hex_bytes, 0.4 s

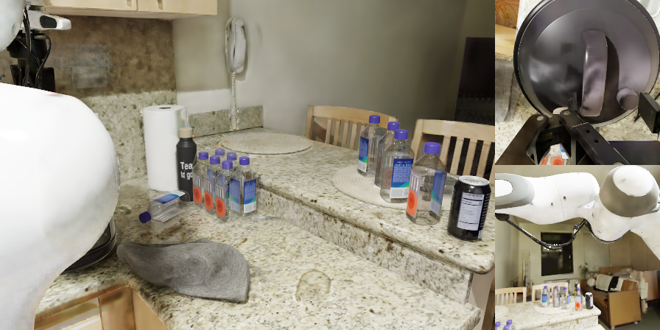R -469 140 871, -1 100 2, -80 -2 60, 64. Camera 495, 0 29 96, 100 0 0

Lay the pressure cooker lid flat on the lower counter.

7FC7FC8037FE80780347C
